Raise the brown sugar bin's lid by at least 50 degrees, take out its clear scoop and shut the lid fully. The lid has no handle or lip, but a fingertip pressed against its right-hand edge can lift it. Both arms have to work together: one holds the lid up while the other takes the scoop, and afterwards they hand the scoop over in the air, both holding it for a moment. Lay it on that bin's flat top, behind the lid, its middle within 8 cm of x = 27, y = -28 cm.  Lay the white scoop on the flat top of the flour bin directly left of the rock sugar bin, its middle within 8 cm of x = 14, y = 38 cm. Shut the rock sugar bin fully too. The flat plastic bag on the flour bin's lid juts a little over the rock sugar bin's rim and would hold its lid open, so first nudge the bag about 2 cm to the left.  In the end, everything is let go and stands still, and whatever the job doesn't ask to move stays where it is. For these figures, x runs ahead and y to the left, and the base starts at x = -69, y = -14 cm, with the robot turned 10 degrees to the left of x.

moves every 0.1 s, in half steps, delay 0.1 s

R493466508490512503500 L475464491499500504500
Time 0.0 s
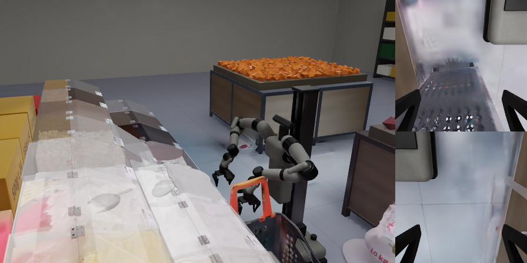C521 R545797763498600497406497465090e578710835 L575797681499600499595501532089e644709646

R482428515482524509500 L453428482498500506500
R473408522478532515500 L435402475497500509500
R477412528478532514500 L437404474497498509500
R479410524479530512500e575420516 L443410480497500508500e488452515
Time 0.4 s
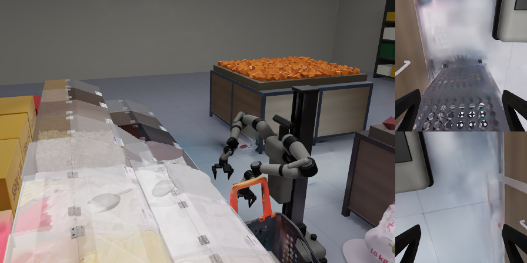C521 R543785766493599486402490483090e585702840 L566784677494600498594507533089e643705647

R469402521478530515500 L442408479497500509500e486450516
R471404522478532515500 L437402480497500509500
R474408525478532514500 L438404483497500508500
R471402522479530516500 L439406481497500508500
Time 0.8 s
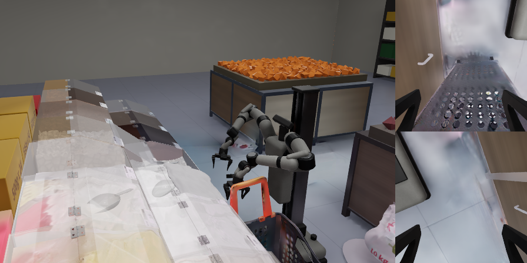C521 R540768771482595474402484508090e600689842 L554766672488599496593513533089e641697649

R471402522478530515500 L440408483497502509500
R471402522478530515500 L463442489498502506500
R471402524479532516500 L488478498
R473402522479530516500 L503502503
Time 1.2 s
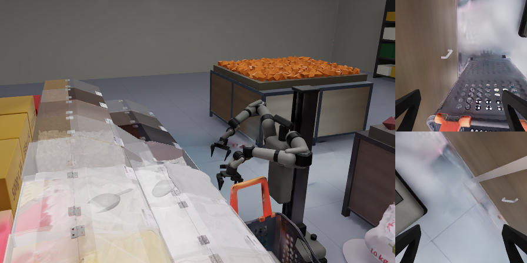C521 R536751775469589466407480532090e614683843 L544751668482598494593519533089e637694650

R475402523478530515500e552504503 L503504503
R474402525478532515500e544510503 L503504503
R477400517480530514500 L504502501
R484426498489514513500
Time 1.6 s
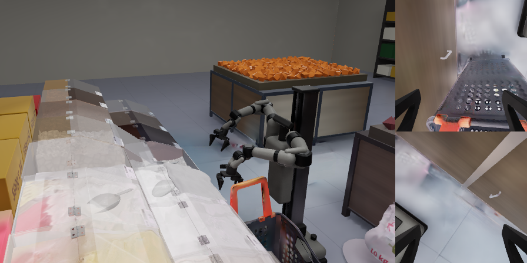C521 R531734781454580462420480556090e624683843 L544752669483598495593518532089e637694651

R494472498497504508500
R499496497
R499498496
R500498494
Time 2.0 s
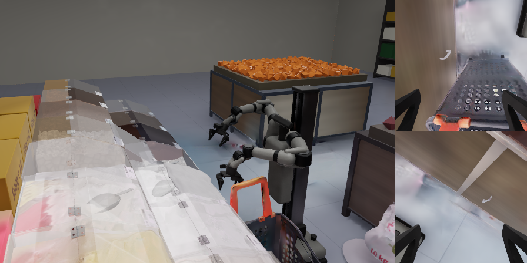C521 R530728782449577462423479560090e626683843 L544752669483598495593518532089e637694651

R499498496
R499498496
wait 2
R501484498e500486500 L500486500e500486500
R501470498e500472500 L500472500e500472500
R499468504e499462502 L498458499e499462497
R503486510499502491500e496460505 L497456503e496458494
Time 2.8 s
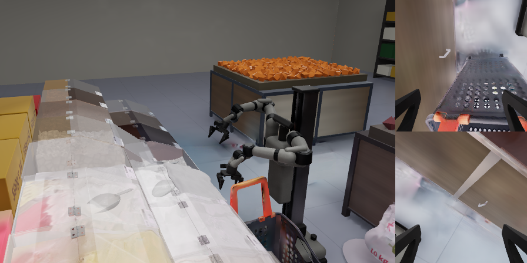C521 R529722780446575462423475559090e626680843 L545749669484598494593517533089e638692651

R503470503498500493500e494454504 L499458504e494452492
R497444501e499450504 L497450501e496450494
R501454503e498454506 L496450501e494450492
R505470504e495454507 L499454504e494450492
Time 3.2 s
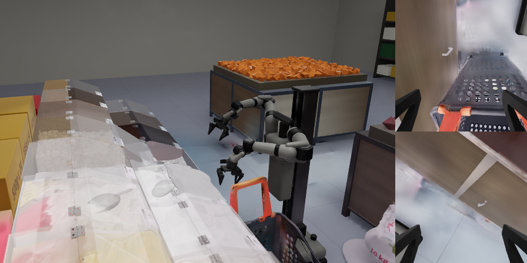C521 R530718781448576461423478560090e626674842 L545743669484598494593517532089e638686652

R495442502e496450505 L497452503e494448492
R499450502e498452506 L497450503e494450492
R506470502e495450507 L499454504e493450489
R497446501e496448505 L499454502e494450492
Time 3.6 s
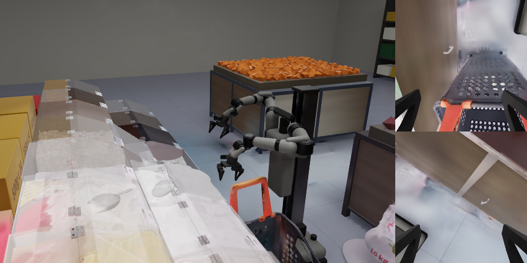C521 R530713781450577461423480560090e626667843 L545736669484599494593517532089e638679652

R495442502e499450504 L496448499e496448494
R501456504e498454506 L496450499e496450494
R503466503e496452505 L499454502e494450492
R496442501e497450503 L499454502e496450492
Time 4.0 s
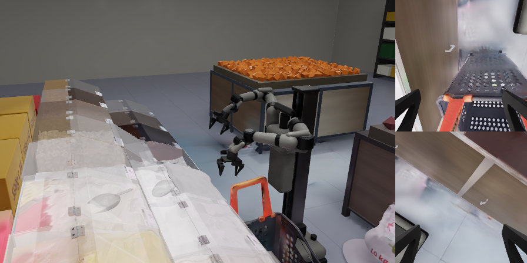C521 R530705781450577461423480560090e626660843 L544729669484599494593517532089e638671651

R499454502e498454506 L497452501e496450492
R508472503e495452507 L497454501e494450492
R497442501e498450506 L499454502e494450492
R499452502e498452506 L497452501e494450492
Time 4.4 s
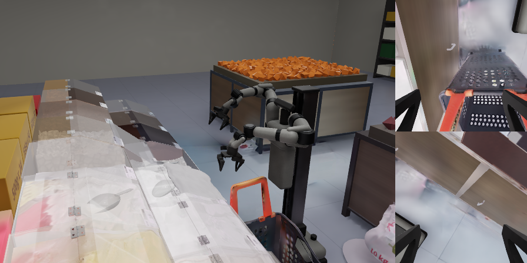C521 R529697781448576461423478560090e625653843 L544722669484598494593517532089e638665652

R505468504e495452507 L499454502e495448490
R497446501e496450505 L499454502e494448492
R497442503e499450504 L496448501e496450494
R499456504e499452504 L496450501e496450492
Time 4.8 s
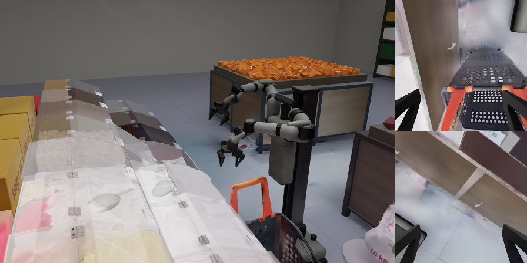C521 R529689781448576461423478560090e626646843 L545715669484599494593517532089e638658651

R503468503e496452505 L497454501e494450492
R495444502e497450503 L497450501e496450492
R501454503e498454506 L496450501e496450492
R505468504e495452507 L497454501e495450490
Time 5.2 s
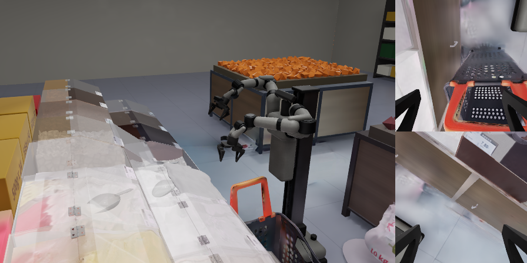C521 R530683781448576461423478560090e626639842 L545708669484599494593517532089e638651652

R496444501e496450505 L497452501e496450492
R499452502e498452506 L496450501e496450492
R505470504e495452507 L499452502e495448490
R497444503e498450506 L499454502e496450492
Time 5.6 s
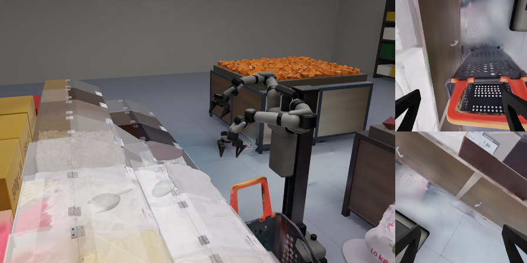C521 R530678781450577461422481560090e626632843 L545701669484599494593517532089e638644652

R495440502e499450504 L496448499e496450492
R501466503e499460504 L496456499e496456492
R505488504e496472505 L499474502e494470492
R501488503e498484506 L497486501e494482492
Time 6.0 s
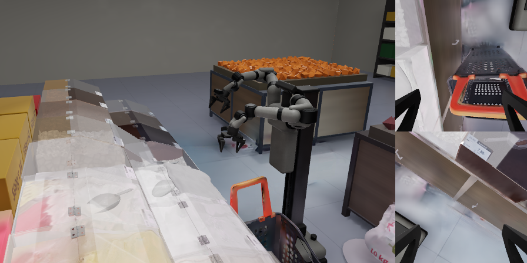C521 R529670781448577462423478560090e626626842 L544694669484598494593518532089e638638652

Re495490507 L499496502e495488490
Re495492507 Le495490490
Re495492507 L499494502e495490490
Re495492507 L499494502e495490490
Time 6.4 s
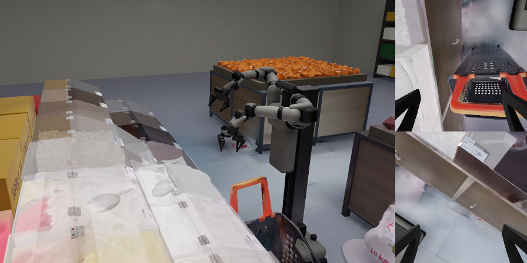C521 R529669781448576462423477560090e626625842 L544694669484598494593517532089e638637652

Re495492507 L499494502e495490490
Re495492507 L499496502e493490489
Re495492507 L498496499e495490490
Re495492507 L498496499e495490490
Re495492507 L498496499e495490490
Re495492507 Le493490489
Re494492506 Le493492489
Re495492507 Le493492489
